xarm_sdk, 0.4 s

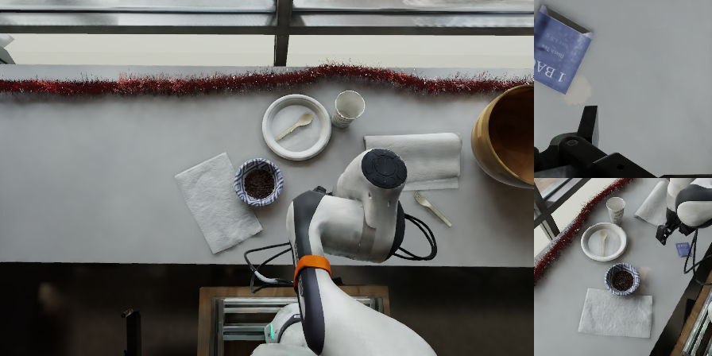R 328 -96 160, -11 -1 -99, 39 92 -5, 88. Camera 265 83 940, 19 0 -98, -1 -100 0
arm.set_servo_cartesian([328.3, -95.6, 160.4, -177.2, -5.4, 156.9])
arm.set_gripper_position(850)

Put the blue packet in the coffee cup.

arm.set_servo_cartesian([287.8, -130.1, 120.6, -178.9, -2.0, 141.5])
